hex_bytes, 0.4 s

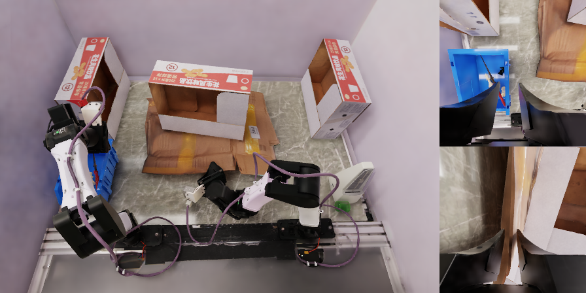R 0 886 423, -48 33 81, -18 -94 28, 28. L -373 761 440, 1 81 59, 100 -1 0, 40. Camera 943, 3 86 50, 100 -4 0

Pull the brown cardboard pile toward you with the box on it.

7FF7FE7F5800800800FFF80080080080080080083D
